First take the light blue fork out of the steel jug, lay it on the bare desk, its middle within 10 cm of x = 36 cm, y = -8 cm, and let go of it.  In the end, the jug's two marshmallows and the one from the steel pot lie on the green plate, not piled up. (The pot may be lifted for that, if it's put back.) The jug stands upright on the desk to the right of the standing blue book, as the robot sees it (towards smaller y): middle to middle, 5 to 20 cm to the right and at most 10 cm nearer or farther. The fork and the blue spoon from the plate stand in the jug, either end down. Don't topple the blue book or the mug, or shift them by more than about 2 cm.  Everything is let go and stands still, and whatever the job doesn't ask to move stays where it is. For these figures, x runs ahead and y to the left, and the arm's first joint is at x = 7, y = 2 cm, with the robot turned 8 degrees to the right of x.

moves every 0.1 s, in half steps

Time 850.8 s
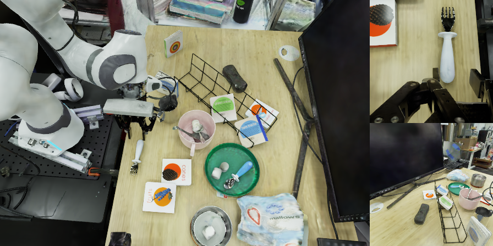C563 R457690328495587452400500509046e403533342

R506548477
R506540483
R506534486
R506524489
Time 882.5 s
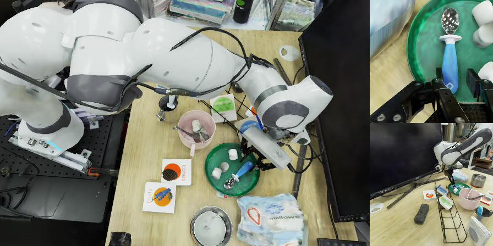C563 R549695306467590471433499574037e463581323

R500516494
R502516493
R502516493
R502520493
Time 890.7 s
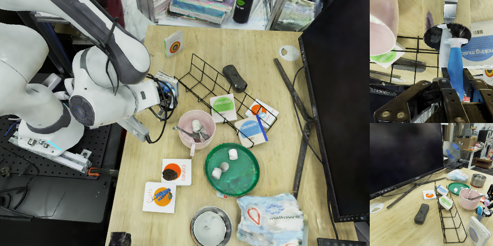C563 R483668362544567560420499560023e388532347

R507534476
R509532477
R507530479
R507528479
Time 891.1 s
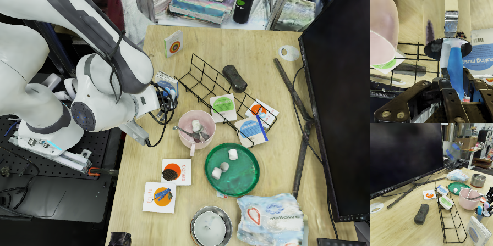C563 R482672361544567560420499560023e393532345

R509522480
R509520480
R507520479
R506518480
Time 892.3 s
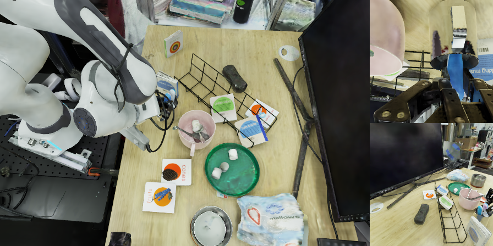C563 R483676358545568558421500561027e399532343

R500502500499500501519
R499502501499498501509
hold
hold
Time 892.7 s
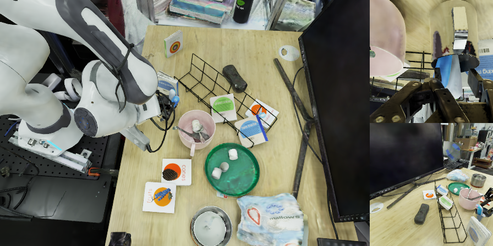C563 R483676358545568558421500561041e400532343

hold
hold
hold
hold
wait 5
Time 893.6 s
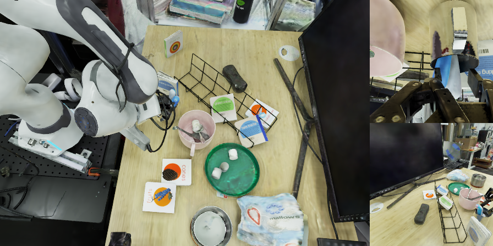C563 R483676358544568558420501560041e400532343

R496490496
R492480491
R483458480500502503500
R478434471497504503500
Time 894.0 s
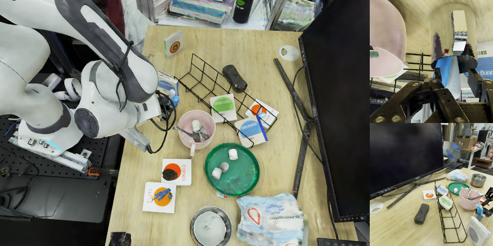C563 R483675356542570558419500559041e397532344

R472416469487504510500
R465404470477504517500
R466402477463506525500
R468406481450506532500
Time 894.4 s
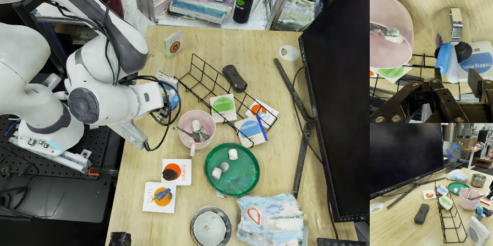C563 R480664351532581549418497558041e380534352

R468416487446506533500
R469426485446508533500
R473442487459508526500
R478458488470508521500
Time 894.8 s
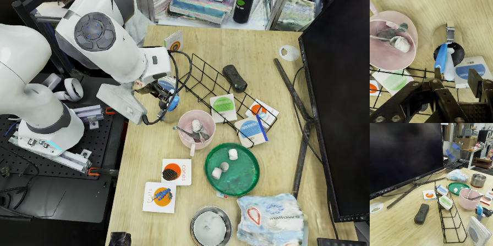C563 R478654349519595524419502558041e363540364

R482476493486508514500
R484488498496506510500e488516531
R487494504501504507500e494510520
R489496506503502506500
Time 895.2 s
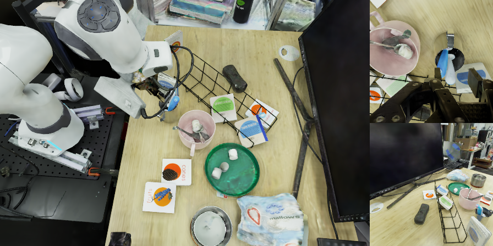C563 R477653348517597518420502560041e361542368

R489494508504502504500
R490494510
R491494508
R496494507
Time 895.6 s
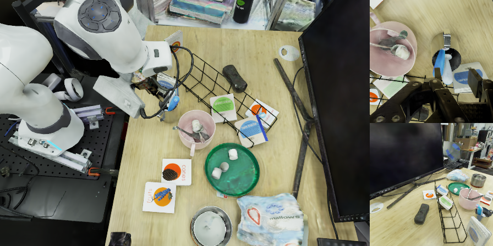C563 R476652349515597519420500560041e361543368

R499496504
hold
hold
hold
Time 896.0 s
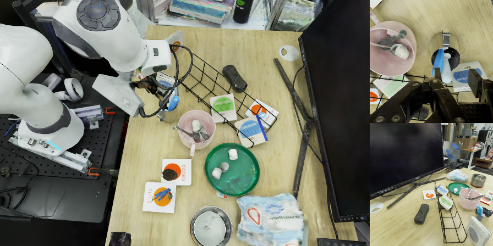C563 R476652349515597519420500560041e360543369

hold
hold
hold
hold
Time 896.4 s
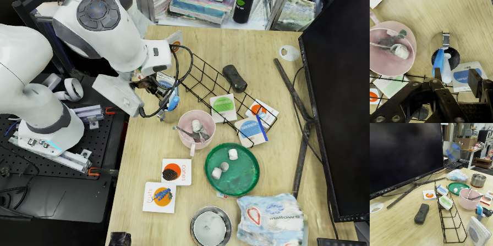C563 R476652349515597519420500560041e360543369

hold
hold
hold
hold
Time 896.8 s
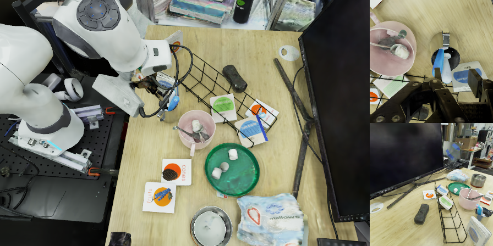C563 R476652349515597519420500560041e360543369

hold
hold
hold
hold
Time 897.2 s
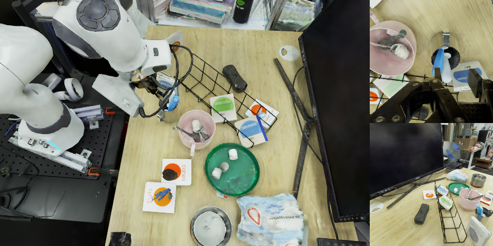C563 R476652349515597520420500561041e360543369

done
